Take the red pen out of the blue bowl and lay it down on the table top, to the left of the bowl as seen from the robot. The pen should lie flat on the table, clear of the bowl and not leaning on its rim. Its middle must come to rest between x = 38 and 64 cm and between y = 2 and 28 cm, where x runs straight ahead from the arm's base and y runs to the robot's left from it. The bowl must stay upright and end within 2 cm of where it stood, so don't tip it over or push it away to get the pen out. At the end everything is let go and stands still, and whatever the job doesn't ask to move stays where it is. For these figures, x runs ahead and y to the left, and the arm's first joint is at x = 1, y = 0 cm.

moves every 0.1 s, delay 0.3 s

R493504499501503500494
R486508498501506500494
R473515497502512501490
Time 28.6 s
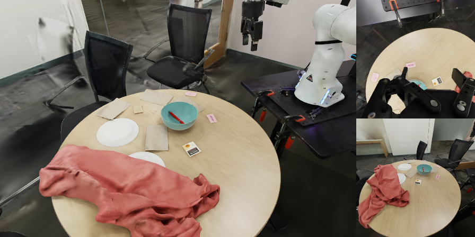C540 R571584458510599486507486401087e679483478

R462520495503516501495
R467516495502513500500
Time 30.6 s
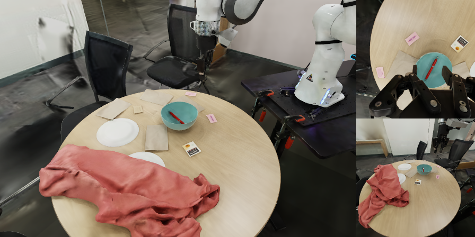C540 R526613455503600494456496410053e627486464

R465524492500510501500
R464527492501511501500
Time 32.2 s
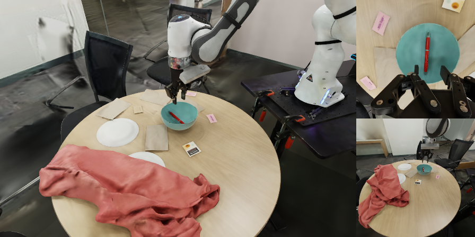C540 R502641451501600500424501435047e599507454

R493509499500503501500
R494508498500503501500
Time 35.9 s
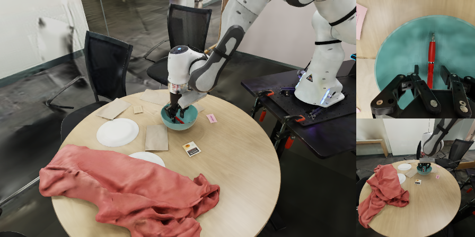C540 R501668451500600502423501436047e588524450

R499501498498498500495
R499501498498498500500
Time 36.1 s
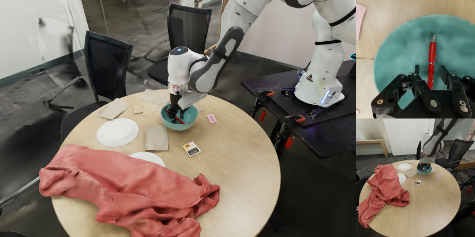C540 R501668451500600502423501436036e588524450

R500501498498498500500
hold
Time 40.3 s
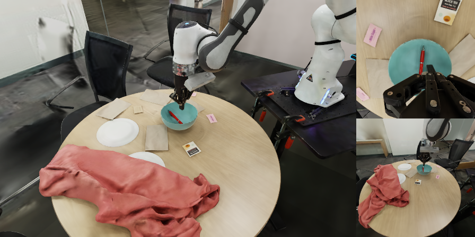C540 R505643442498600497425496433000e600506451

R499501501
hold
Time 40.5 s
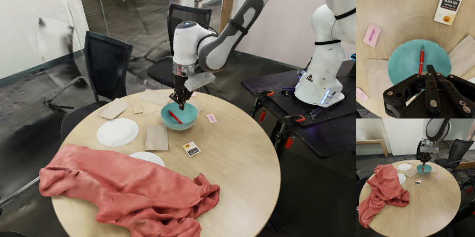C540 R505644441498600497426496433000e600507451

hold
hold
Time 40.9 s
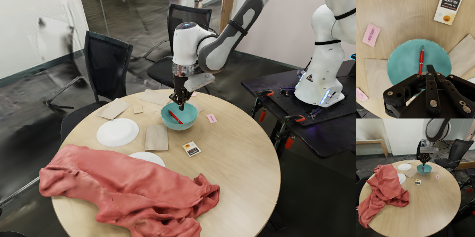C540 R505644441497600497426496433000e600507450

R498504505500501499540
R496508508500501499540
R492515513501502499540
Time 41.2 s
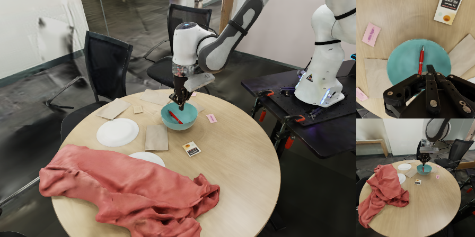C540 R505644442497600497426496433000e600507450

R488521517501502499533
R487530517502502498524
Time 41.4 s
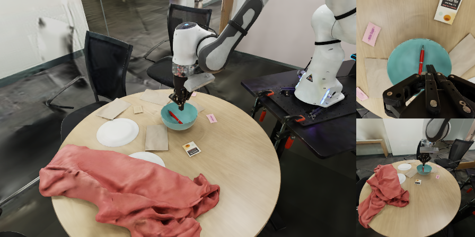C540 R504644443498600497425496433011e599507451

R486536517502502498516
R488540512501502499507
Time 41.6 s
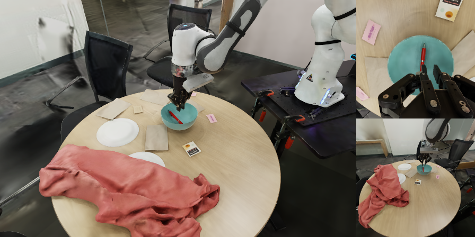C540 R503647445498600498425497434028e598509451

R491538507501502499500
R493530502
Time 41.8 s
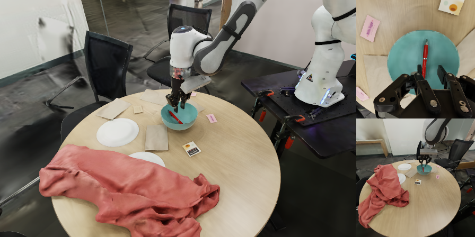C540 R502651448499600499424499435044e595513451

R494524498
R495519496
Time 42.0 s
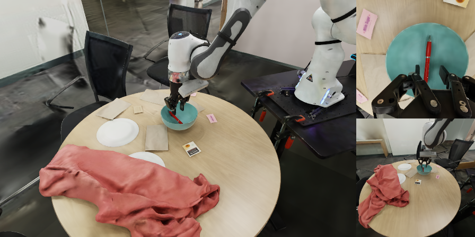C540 R501657450500600500423500436044e592517451

R496515496
R497511496
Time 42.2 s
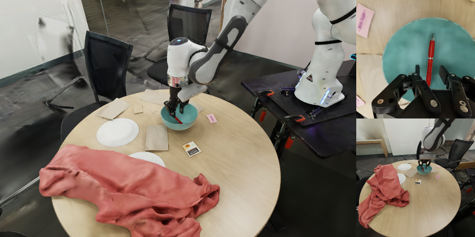C540 R500661451500600501423501436044e590520451

R498510497
R498509497
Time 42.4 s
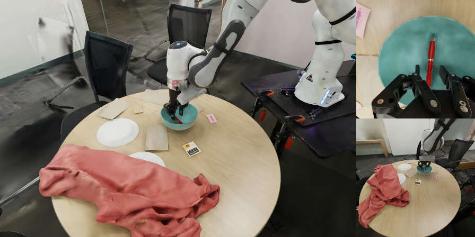C540 R500664450500600501423501436044e589522451

R498509497
R498508497
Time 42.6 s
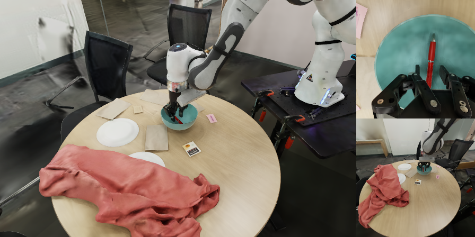C540 R500666450500600501423501436044e588523451

R498508497
R499507497
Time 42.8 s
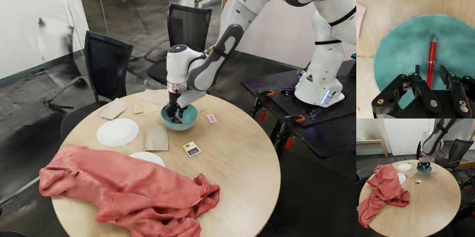C540 R500667450500600501423501436044e588524451

R499505497499502500488
R499503497499502500488
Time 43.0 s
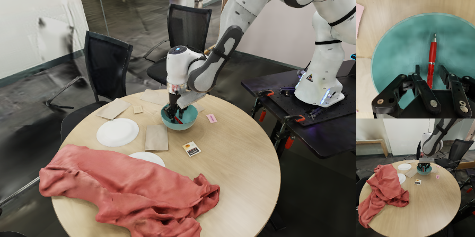C540 R500668450500600501423501436044e587525451

R499502497499502500490
R499501497
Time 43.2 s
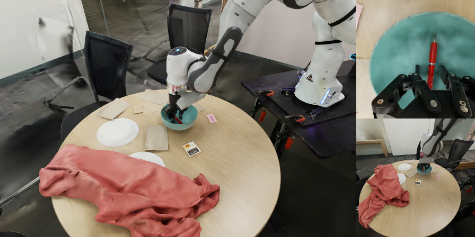C540 R500669451500600501423501436041e587525451

R499500497
R500500497
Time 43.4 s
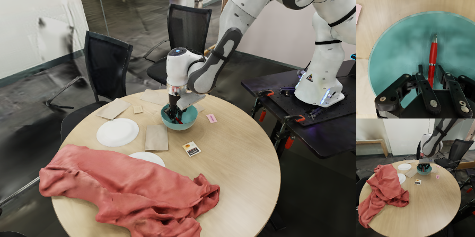C540 R500669450500600501423501436031e587526451

R500500497
R501500498
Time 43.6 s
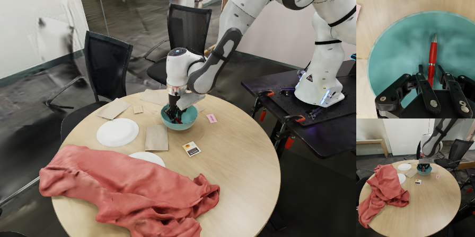C540 R499669450500600501423501436031e587526451

hold
hold
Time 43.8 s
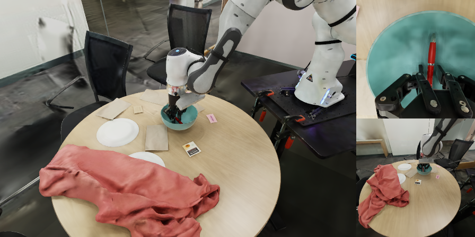C540 R499669450500600501422500437031e587526450

R501500500500499500468
R501500501500499500468
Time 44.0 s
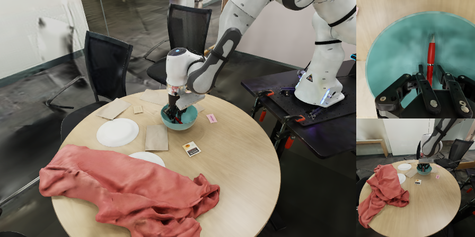C540 R499669450500600500422500438031e587526450

R500500502500500500471
R500500502500500500480
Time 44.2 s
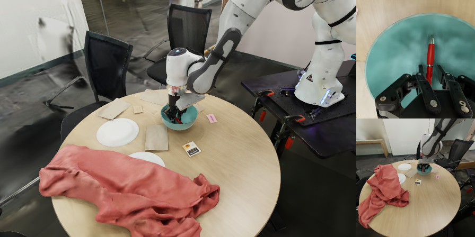C540 R499669449500600500422500438029e587526450

R500500502500499500488
R500500502500499500488
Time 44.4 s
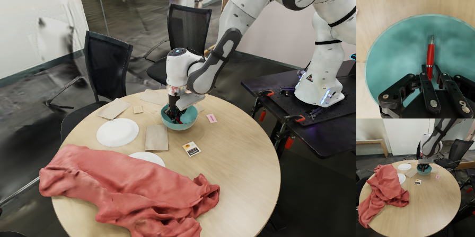C540 R499669449500600500422500438012e587526450

R500500502500499500488
hold
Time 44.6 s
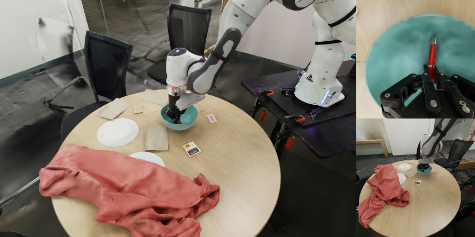C540 R499669449500600500422500438012e587526450

hold
hold
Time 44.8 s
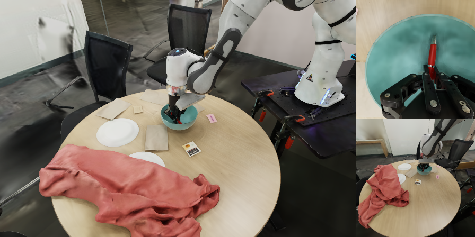C540 R499669449500600500422500437012e587526450

hold
hold
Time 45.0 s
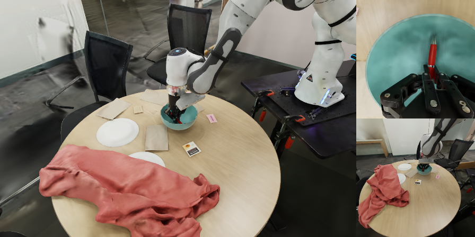C540 R499669450500600500422500437012e587526450

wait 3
R502497500
R503495500
R506489500
R510483500
R513473500
R517463499
R517451499
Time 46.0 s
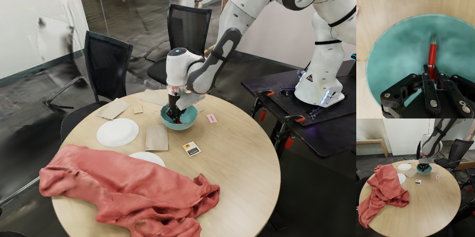C540 R499669450500600500422500437012e587525450

R517442498
R524438491
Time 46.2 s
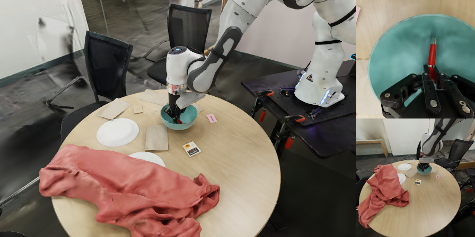C540 R499666450499600500422499437012e588523450

R531437484
R541452475
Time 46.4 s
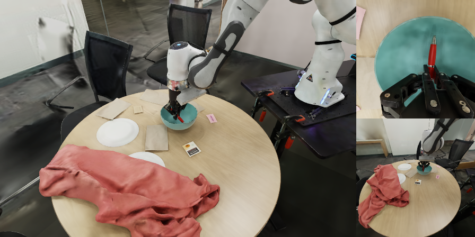C540 R499660450498600500422498437012e591519451

R548467470502501498490
R550480470502501498490
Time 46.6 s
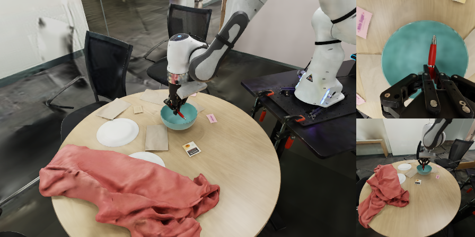C540 R500652448498600499423498437012e594514450

R551489470503501498490
R548492472503501499490
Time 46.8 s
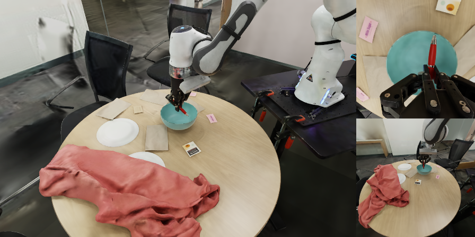C540 R504646443498600498423497436012e599509449

R544492473503502500490
R543492473503502501490
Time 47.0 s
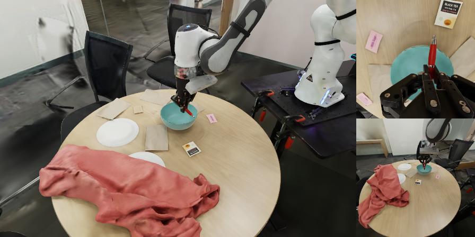C540 R511645437500600498423499436012e602506447

R542491472502502502490
R541491473502501502490
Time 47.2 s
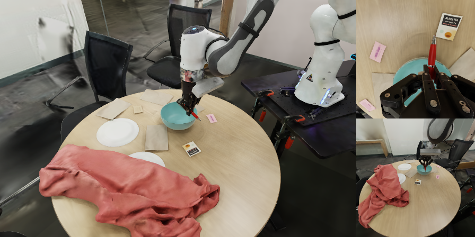C540 R517645432502600498423500436012e605504446

R541493473
R541496472
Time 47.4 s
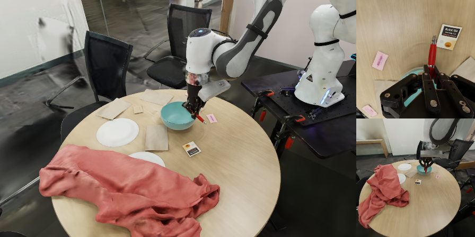C540 R522645427502600499423500436012e607502444

R539498473
R536509476
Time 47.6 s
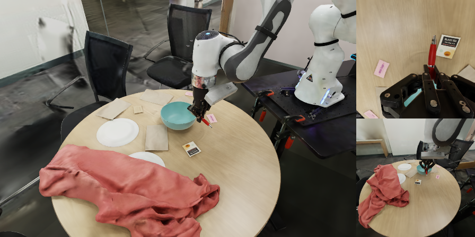C540 R527645422501600499423500436012e610501442

R532519478
R525519485
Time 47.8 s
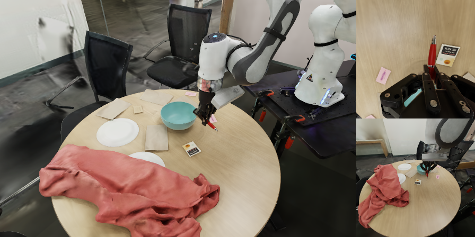C540 R532646417501600499423500436012e612500441

R516528491
R510534495
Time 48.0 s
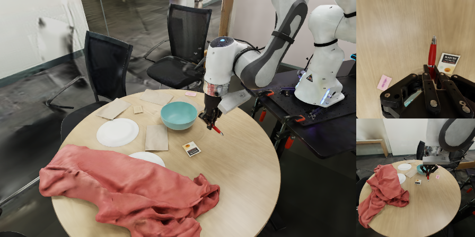C540 R536648413501600499423500436012e613500439

R505528497
R503529497
